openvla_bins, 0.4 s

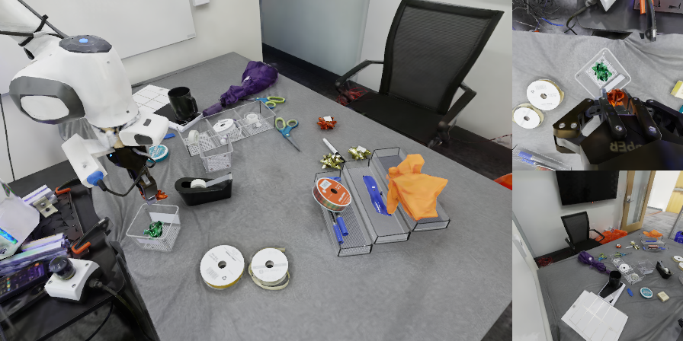R -250 56 693, 4 73 68, -61 -52 59, 31. Camera 633, -7 -73 -67

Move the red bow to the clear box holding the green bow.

125 136 124 128 130 129 92
